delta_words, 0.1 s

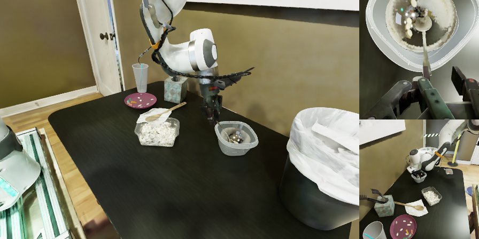R 168 408 610, 25 94 -22, -64 -1 -77, 36. Camera 519, 3 56 83, 100 -5 0

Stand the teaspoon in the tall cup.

R right 10 down 4 away 12 ccw 2 close 1
